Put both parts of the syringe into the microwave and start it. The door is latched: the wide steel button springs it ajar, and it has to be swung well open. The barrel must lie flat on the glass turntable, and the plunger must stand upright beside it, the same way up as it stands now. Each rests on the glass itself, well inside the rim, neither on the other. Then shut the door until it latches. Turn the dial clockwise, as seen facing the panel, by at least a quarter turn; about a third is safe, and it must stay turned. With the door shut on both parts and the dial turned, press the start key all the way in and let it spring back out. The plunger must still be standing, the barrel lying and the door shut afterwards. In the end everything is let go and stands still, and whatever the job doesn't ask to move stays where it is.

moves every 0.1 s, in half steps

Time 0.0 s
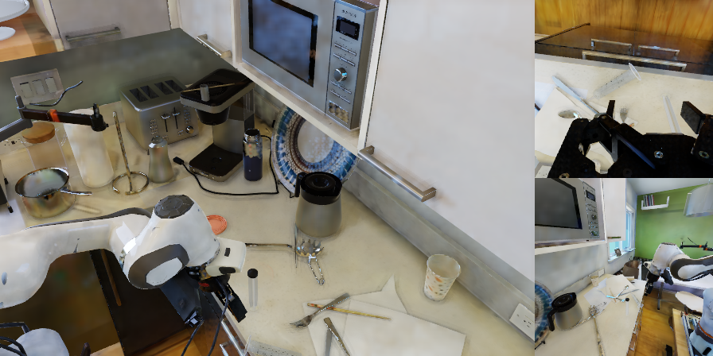C537 R476715412525597508442509581088e358634345

R520460517510496493491
R539420536518492484491
R557382552526486478485
R564362562532484476492
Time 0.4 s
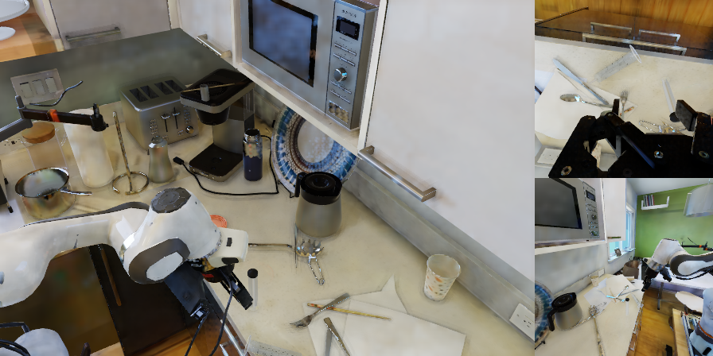C537 R481705416532593515441508580074e358634344

R565356564535482476485
R565356564535482476491
R566358565532480476485
R568360567532480476492
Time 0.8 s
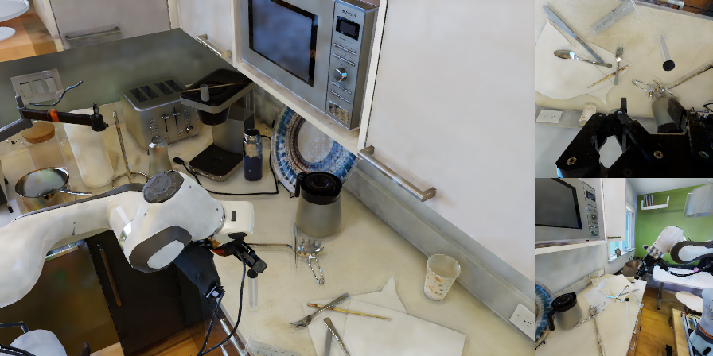C537 R490684424542584533436503576056e361634341

R570362570532480476485
R576364571530480477491
R577364570529482476484
R578362571529482476491
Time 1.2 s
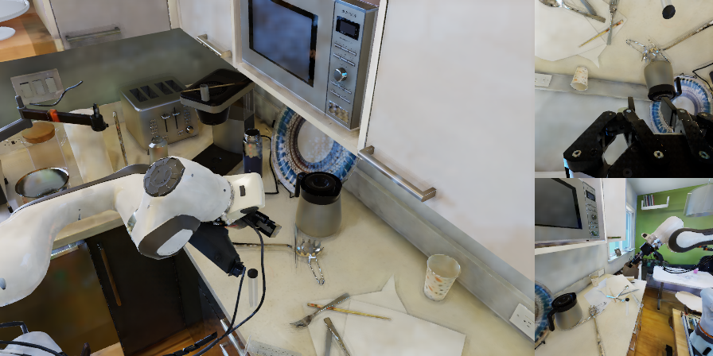C537 R499664433549572549430499571038e367632339

R578362571531482474485
R578360571531482474492
R580360570531482474485
R580358570530482473491
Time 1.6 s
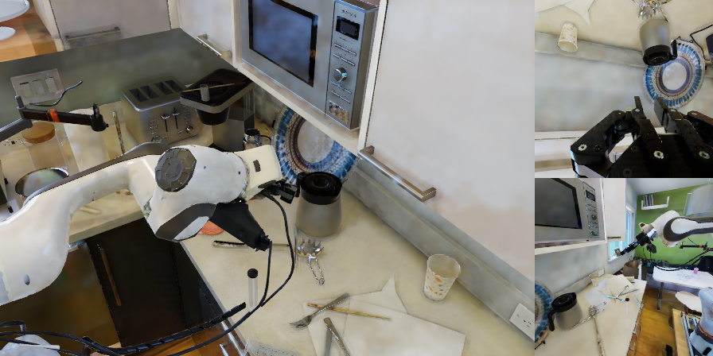C537 R509645442553556564424497565021e377630340

R581356572530482473485
R581356572530482473491
R583354570528484471485
R583354570528484471491
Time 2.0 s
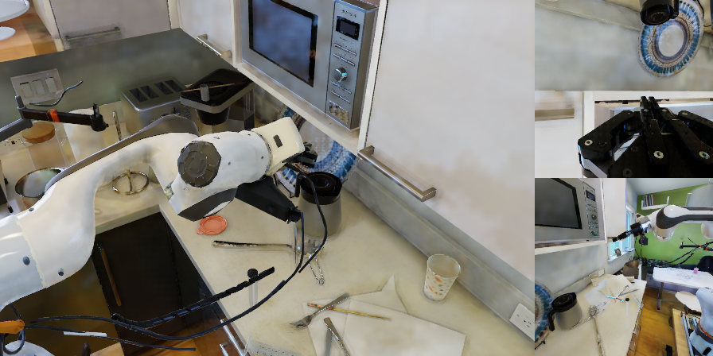C537 R518625450552539576419497558003e388629343

R562392553520490477494
R544432535511494484500
R526462521504498489500
R517476512502500493500
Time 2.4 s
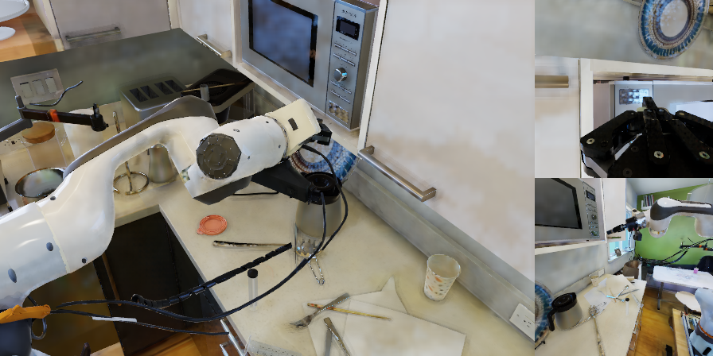C537 R524616455552531580417498555000e394628347

R512480506502500493500
R511484504
R508488504
R505494504
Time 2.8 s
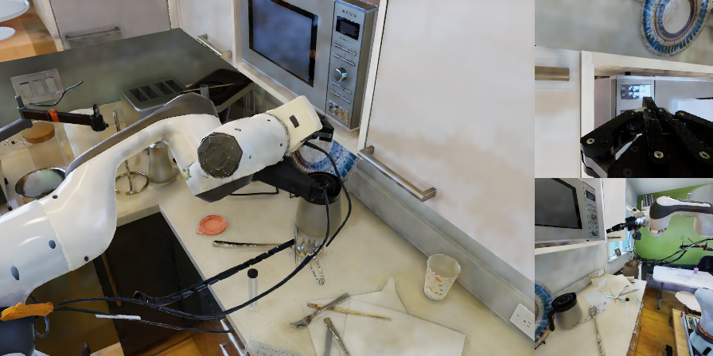C537 R525614456552529580416500555000e395628348

R502496503
hold
hold
hold
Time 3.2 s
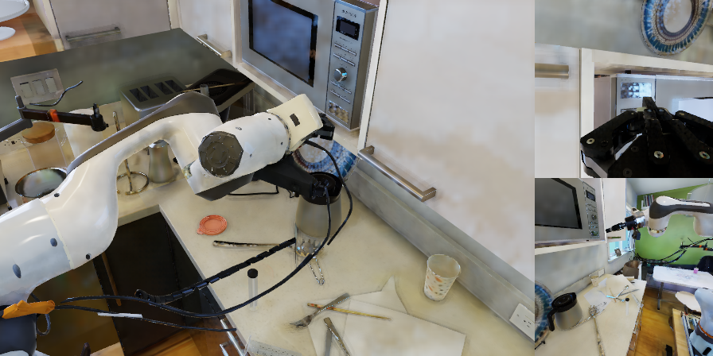C537 R525614456553529580417500555000e395628348

hold
R518510521
R536516541
R536516541
R540516547
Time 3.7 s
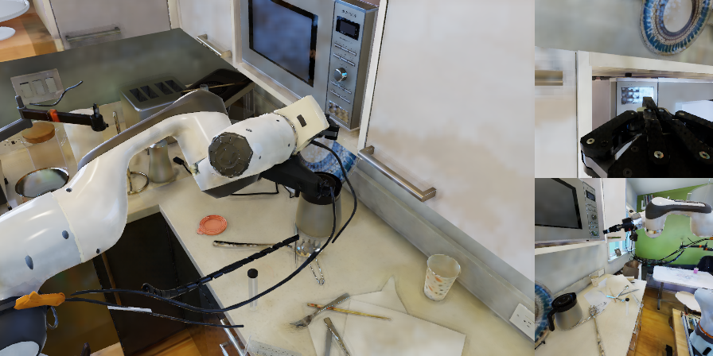C537 R528616459552529581416499554000e398628351

R540512547
R533506538
R529502528
R524500522
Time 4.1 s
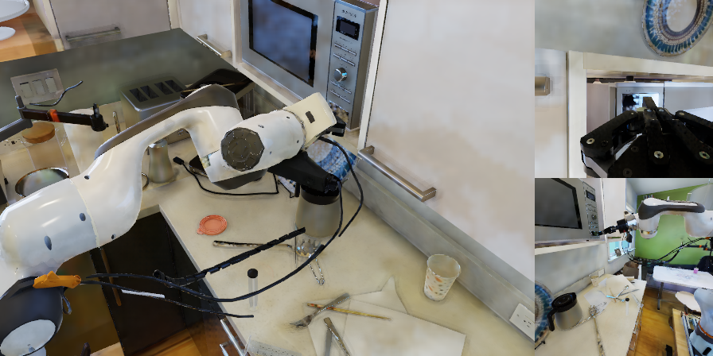C537 R532618466552529580416500555000e401627359

R519498516
R517498512
R514498512
R514500512
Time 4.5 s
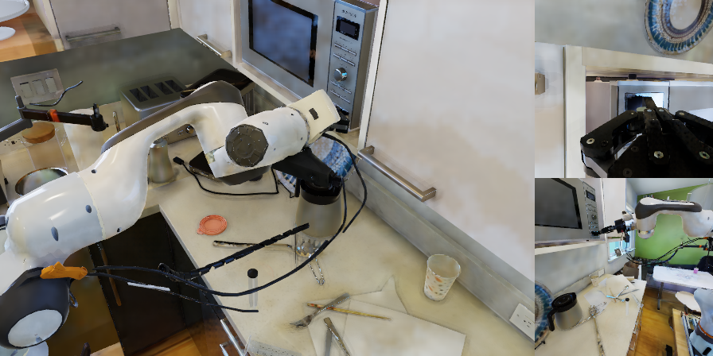C537 R534617468553528580417500555000e402628362

R514502512
R515502514
R520502517
R523502520
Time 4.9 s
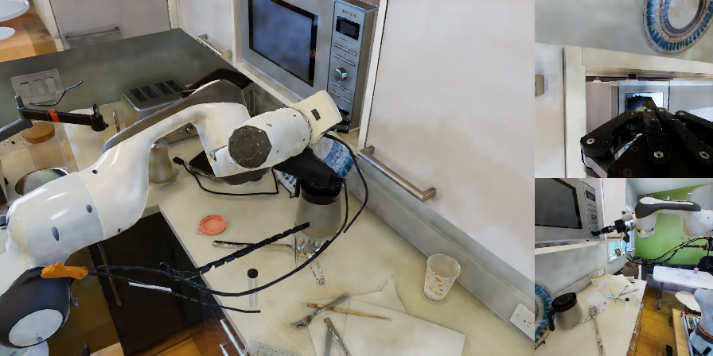C537 R535617468552528581416499554000e403628363

R526502525
R528502527
R525502526
R522502523
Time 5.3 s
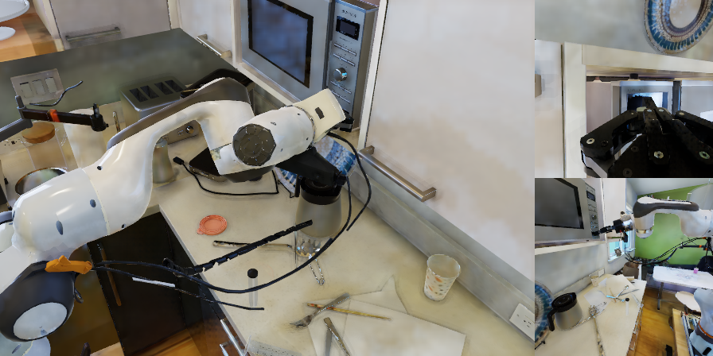C537 R537617470552528581416500555000e404628365

R516502518
R511500512
R510500510
R510500510
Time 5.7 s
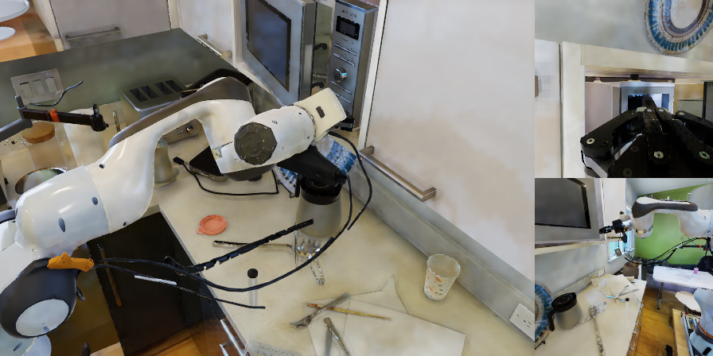C537 R537618470553528580416500555000e404628366

R510500510
R510500510
R510500510
R510500510
R510500510
R510500510
R510500510
R510500510
R493500490
R477500472
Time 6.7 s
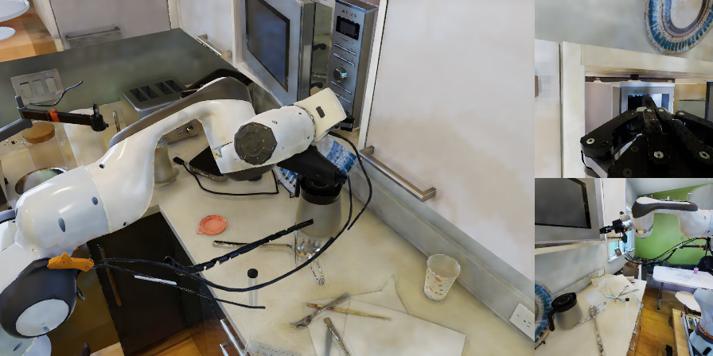C537 R537618470553528580416500555000e404628366

R462498469498490501500
R446498465500482503500
R437498480501466502500
R430500497503454500500
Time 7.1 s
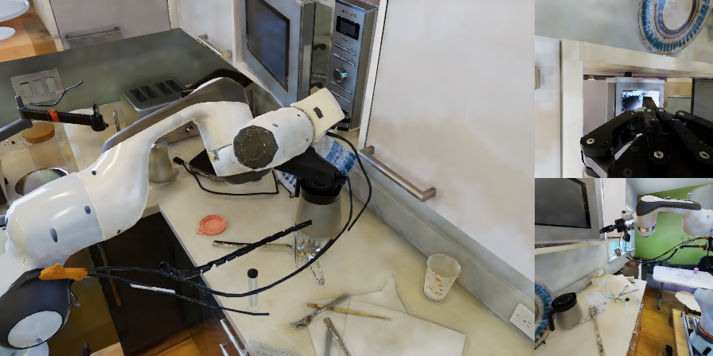C537 R532616468546528584412501547000e403628362

R432502513504448502500
R438502521504448502500
R459498528503462500500
R479498536500476500500
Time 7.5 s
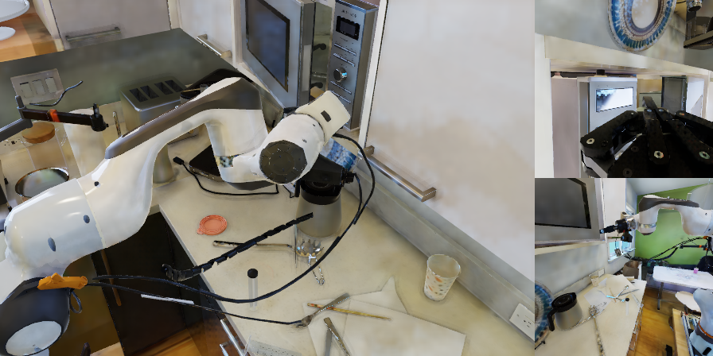C537 R525616471526525593404500526000e404628361

R495502544498488501500
R504508549496494501500
R502510543
R498510534
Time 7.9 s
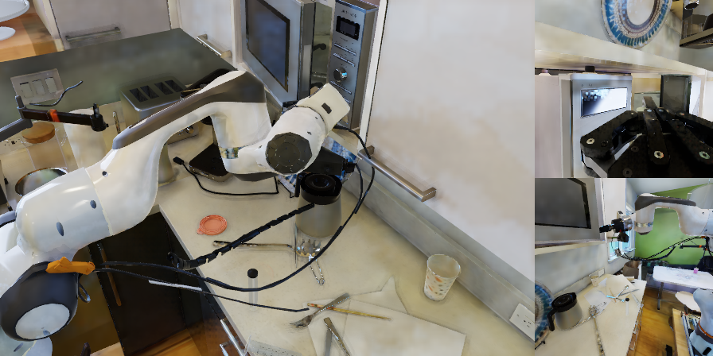C537 R524616478523525594403501523000e406628366

R473508510
R450504490
R422504476
R393506468500496507500
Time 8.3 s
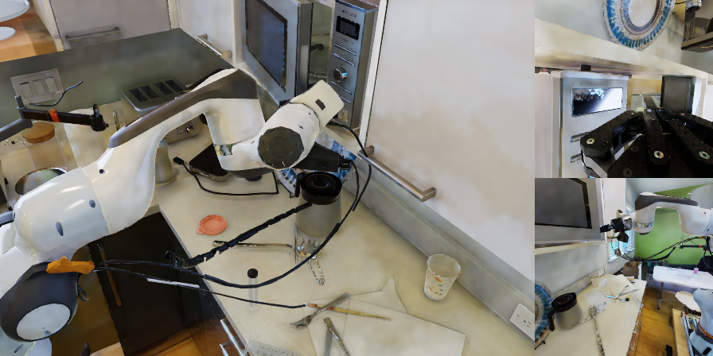C537 R522616479525526593403503525000e405628364

R382506466502494509500
R369506466502494509500
R366508465500494507500
R365512466499496506500
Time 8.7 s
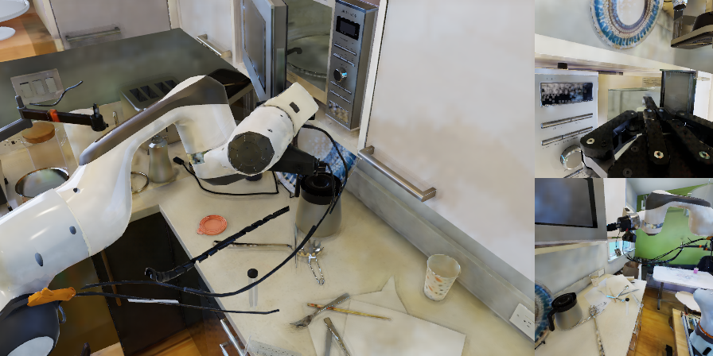C537 R509614476524524594403502524000e400628351

R388516471496496505500
R390518473496498505500
R389518476495498504500
R383520478495500504500
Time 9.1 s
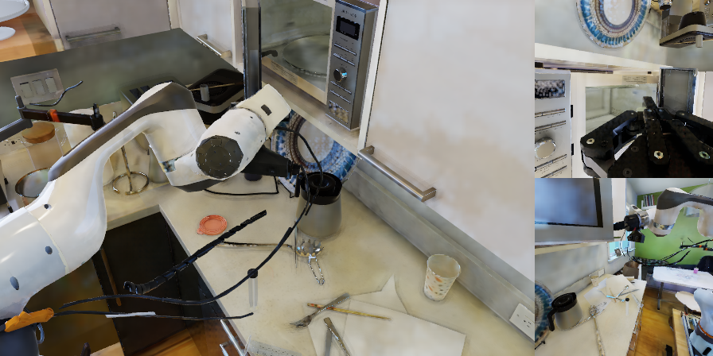C537 R495614474522524595403501522000e395629341

R402520479495500504500
R398520481
R395520484494502502500
R389520486494502502500
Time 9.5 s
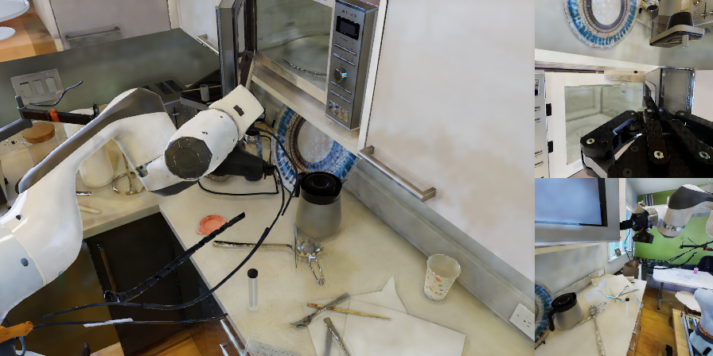C537 R483614474521523595402500521000e389631335

R408520484494502502500
R406520488494502502500
R406522491494504502500
R398522494493506500500
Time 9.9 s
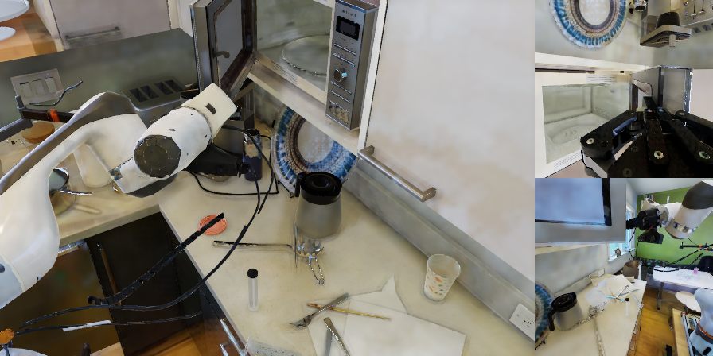C537 R470614476520523595402499520000e384633331

R416522491493506500500
R415522496494506499500
R414522499494506499500
R406524505494506499500
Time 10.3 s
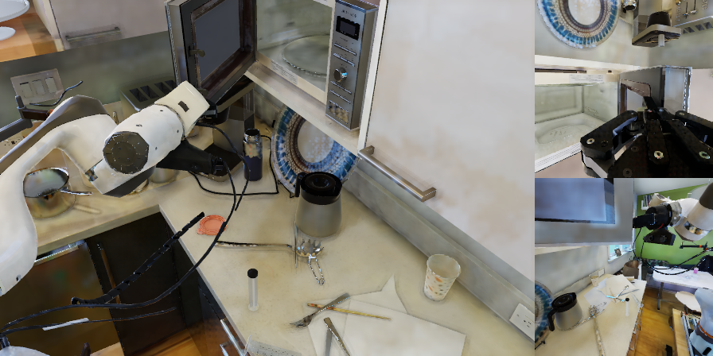C537 R457614478519523595402499520000e379634329

R424522502493506500500
R423522508493506500500
R424522512494506499500
R418522517494506499500
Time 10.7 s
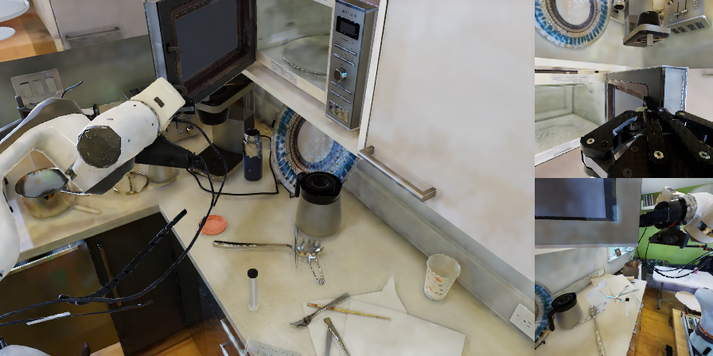C537 R447614482519523595402499520000e376634329

R437522510494506499500
R441522512494508499500
R448520511494508499500
R448520514493508498500
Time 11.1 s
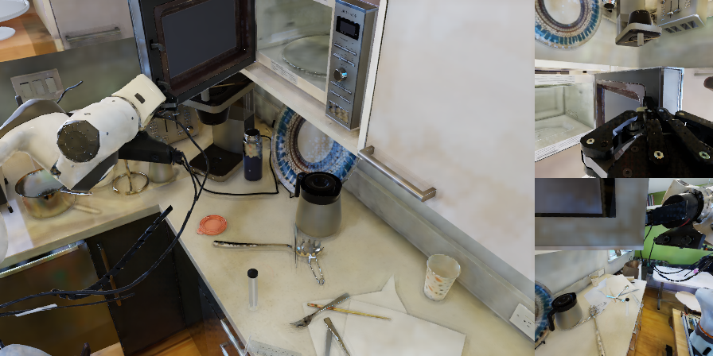C537 R437614486518523596402498519000e373635330

R452520513493508498500
R468520507493508498500
R476522505494508499500
R484520505494508499500
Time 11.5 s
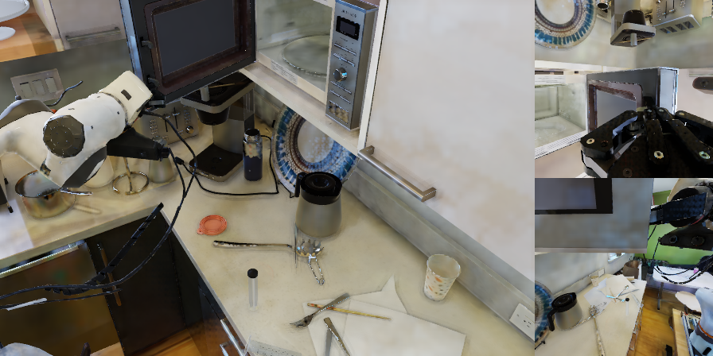C537 R430614489518524595402498519000e371635331

R486520505494508499500
R488520507495508496500
R488520507495510496500
R489520508495510496500
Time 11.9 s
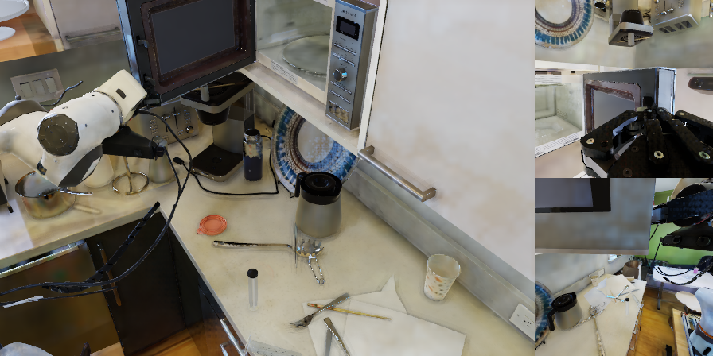C537 R427614491518524595402499519000e370635331

R489520508493508498500
R492520506494508499500
R498518504494508499500
R501518502496508498500
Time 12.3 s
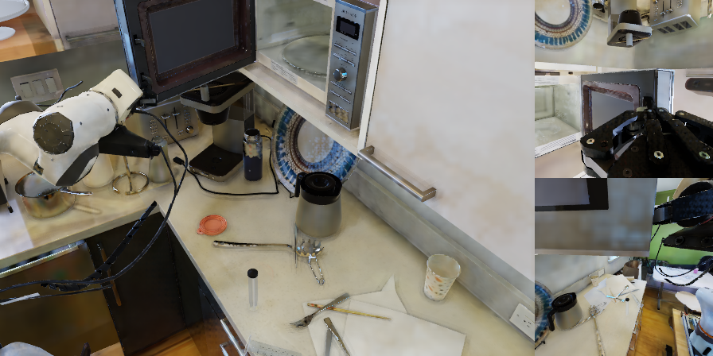C537 R425614492518524595402498519000e369635332

R504516499495508496500
R504516499495508496500
R504518499495508496500
R504518499496508498500
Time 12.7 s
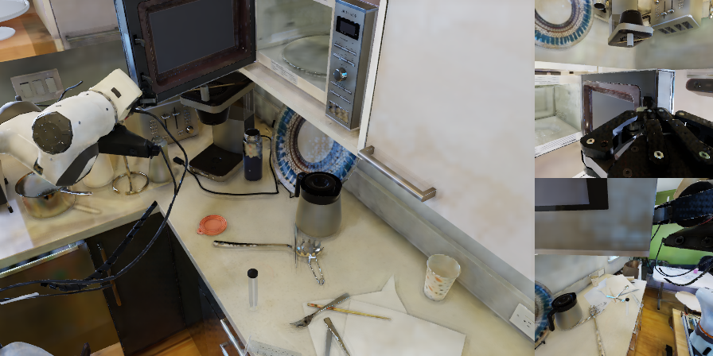C537 R425615492519524595402499520000e368635332

R504516499496506498500
R503512498
R502506496
R499502496
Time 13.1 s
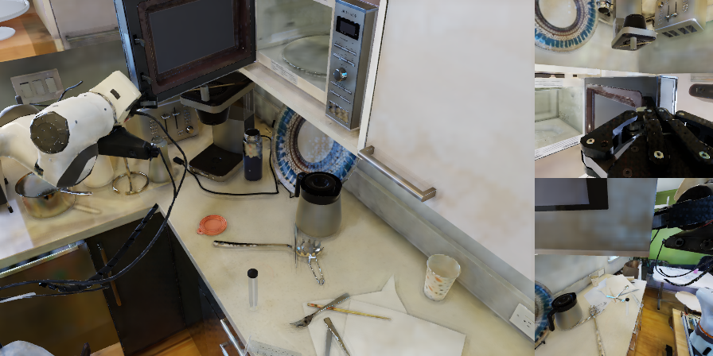C537 R426617492522526594403500522000e367635333

R499500496
R498498497
R498498497
R498498497
R498498497
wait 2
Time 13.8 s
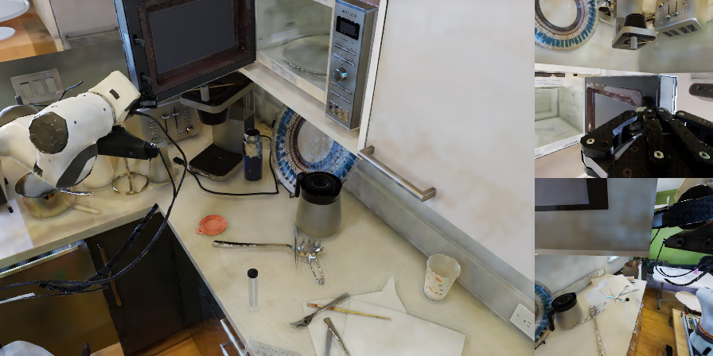C537 R426616492522525594403500523000e367635333

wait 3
R517518482
R536534465496498501500
R548546451
R543560448483488498514
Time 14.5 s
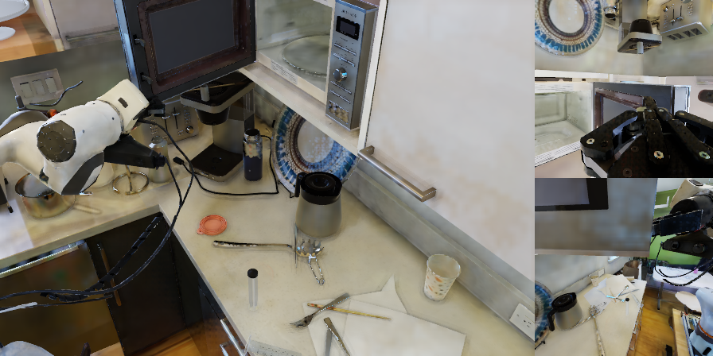C537 R432621487524527593403500524001e368636330

R529570448471480494500
R517576450460474493506
R513576450456472491500
R512576453454470492500
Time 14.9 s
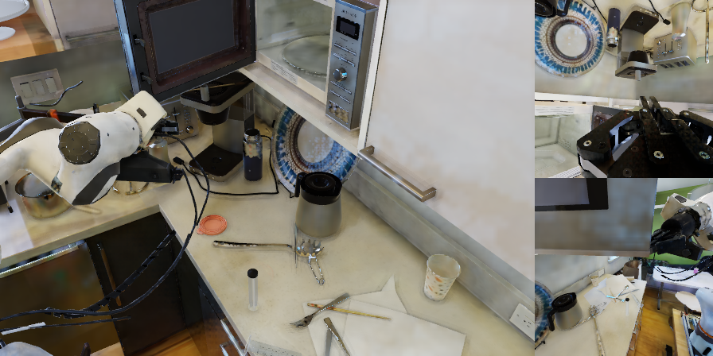C537 R436633480516545588401505515009e369637326

R515572456453470490500
R517568460453470490508
R521566462453470490508
R525566466451470492510
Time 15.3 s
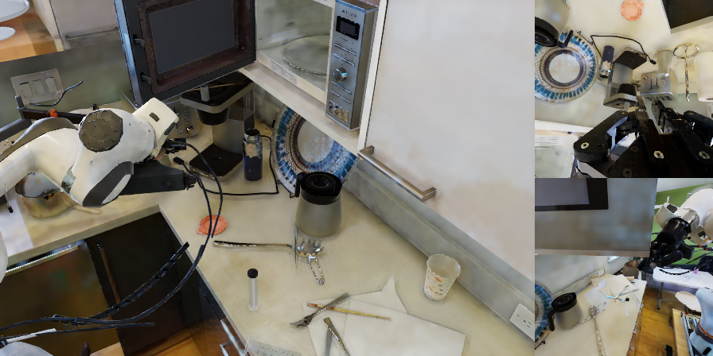C537 R438645472507564576401511501017e371637326

R529566468451470492500
R533566470451470492508
R534566472451470492500
R533566470451468492508
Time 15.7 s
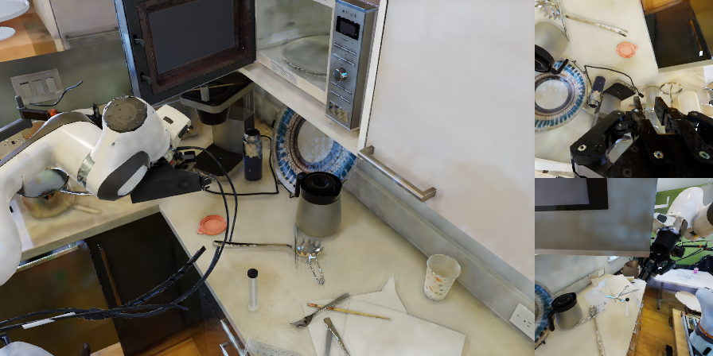C537 R441658465502581558402512486026e374634330

R533564470450468493500
R533564470450468493508
R534564469451468492500
R534564469451468492508
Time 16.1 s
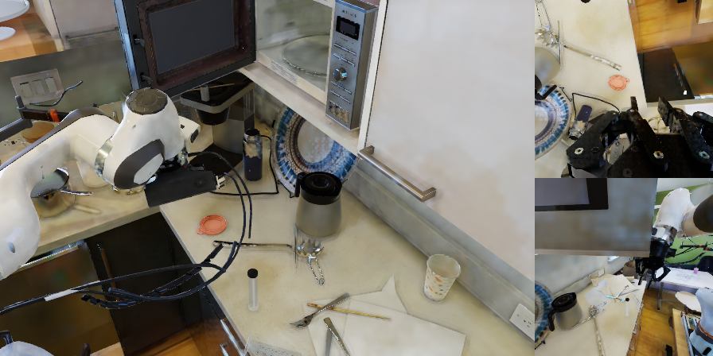C537 R445669458500593536405511471035e378631337

R533564468453468490500
R533564468453470488507
R532564469455470486500
R529566468455468484508
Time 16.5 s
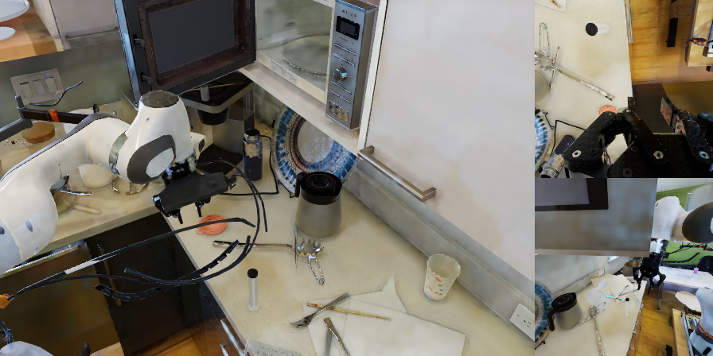C537 R449680452503599516409509460043e380629342

R528568467457468482505
R526572465460468480508
R526576461462468479505
R523578458462468476507
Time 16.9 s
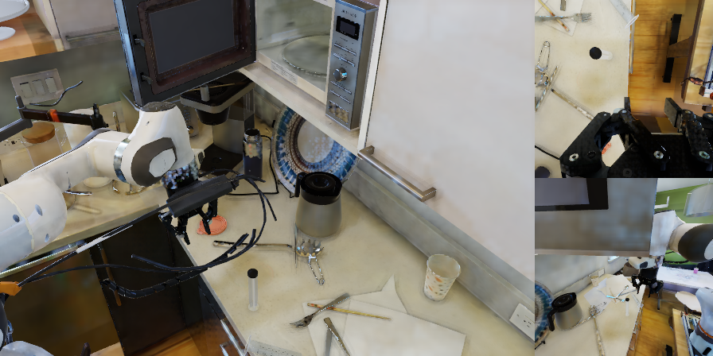C537 R454692445515599493416509446052e381628347

R524580459465468474505
R527580462467466470508
R528582464469464468505
R527584462472464469508
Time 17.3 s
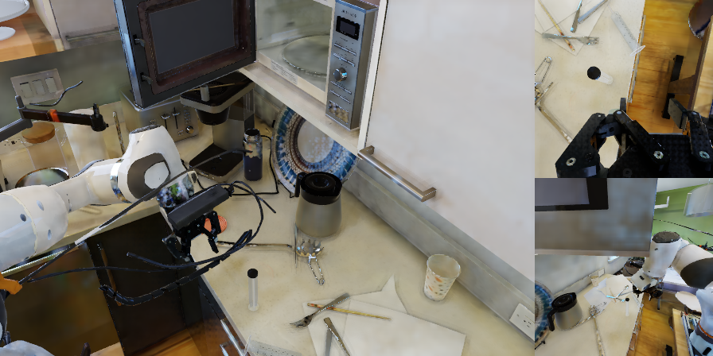C537 R459704438533592478426511434061e380628348

R526582461472464469500
R525582456473466468508
R522580456475468466500
R522580456475468466507
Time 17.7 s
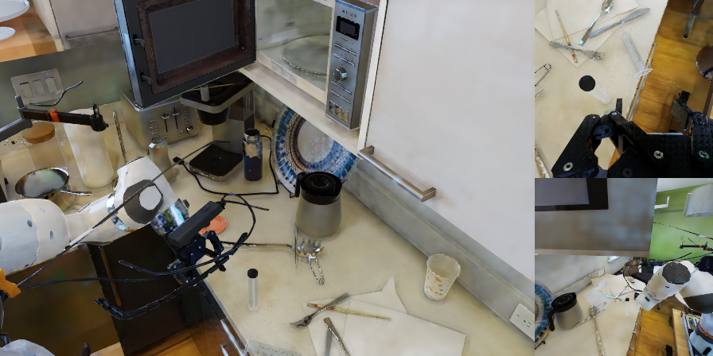C537 R464717431552580470439510421071e378628348

R520578457475468466500
R520578457475470466508
R520578457475470466505
R520576463476472468508
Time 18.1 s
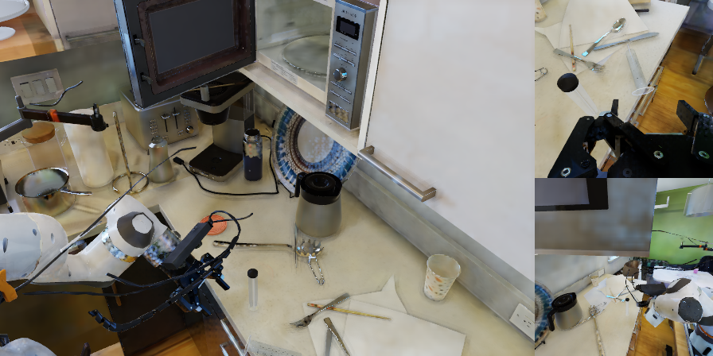C537 R467728424571563468453508412079e376628350

R517572470478476474500
R514564479482480479500
R510546493489486488500
R509538498491488492505
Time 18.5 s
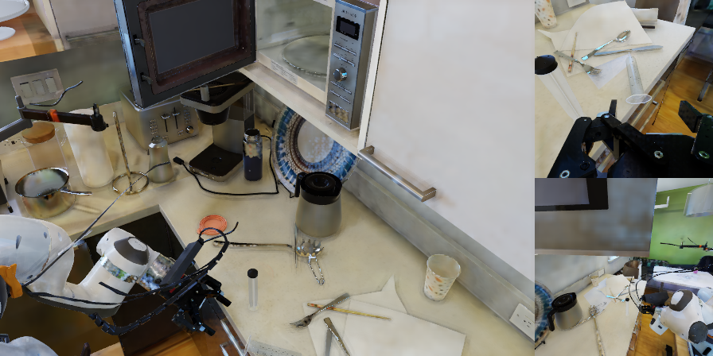C537 R469736418581550470463505407084e376628354

R510532500492490493505
R510532500492490493500
R507532500494492495500
R507530500494494495500
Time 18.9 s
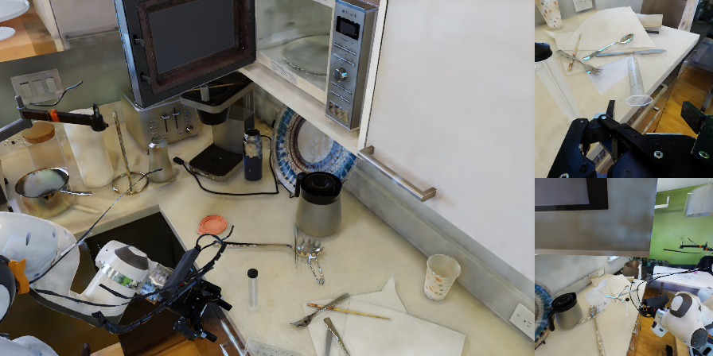C537 R471740417585545472467503406088e378627357

R507526500494494495500
R506524498494494495500
R508522497494494495500
R506516498495498496500
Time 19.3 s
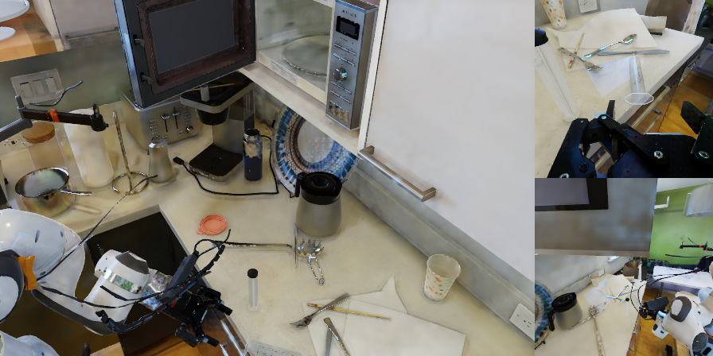C537 R471743416587542474471501404088e380627360

R504510499
R504506502
R504502505
R504500505
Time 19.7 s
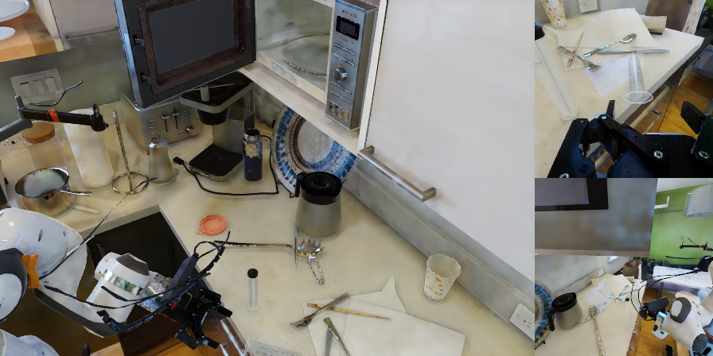C537 R471744416587541474471501404088e380627361

R504500505
R504502505
R504502505
R504502505
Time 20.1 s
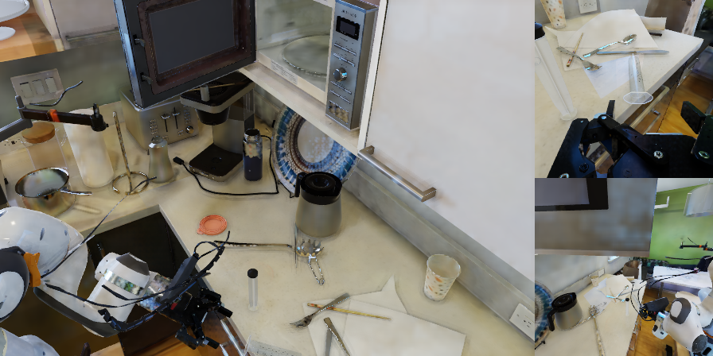C537 R472744416587541473471500404088e381627362

R504500505
hold
hold
hold
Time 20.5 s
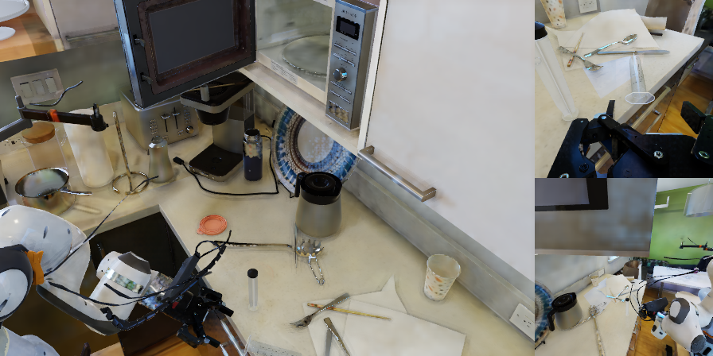C537 R472744417587541473470500405088e382627363

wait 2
R518514494
R534530489
R533532488
R537540490
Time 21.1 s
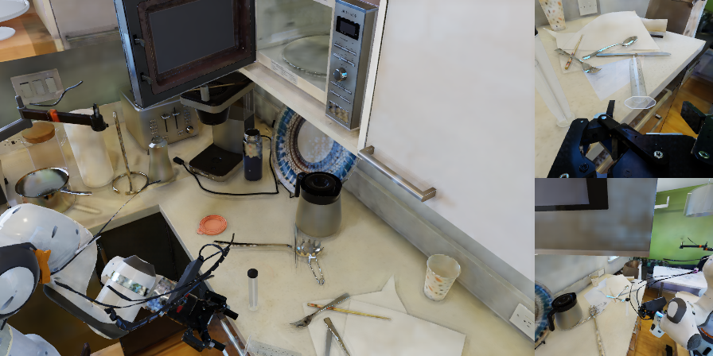C537 R475745415588539473471500404088e384627365

R535542494
R536540495
R534536495
R528532497
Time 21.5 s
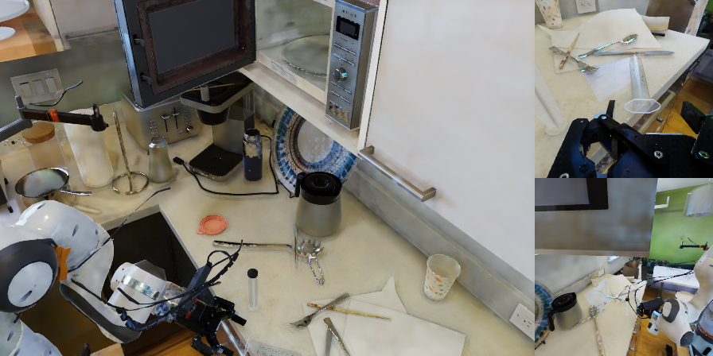C537 R481750413588539473470500405088e390627370

R523528498
R516522501504498505500
R514520499504498505500
R514520499504498505500
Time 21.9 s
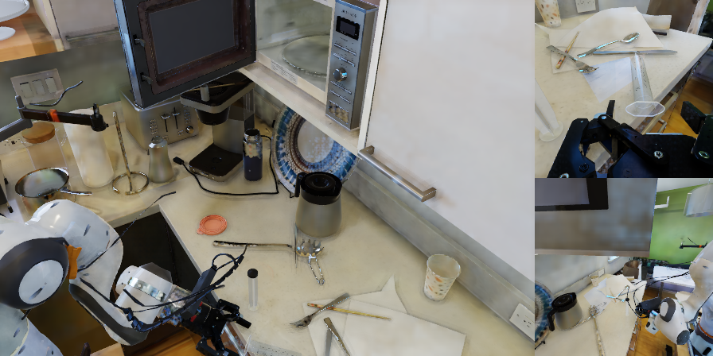C537 R484752413588538473471500404088e393627373

R516520498502498506500
R514520499502498506500
R510518500502500506500
R504516502503500508500
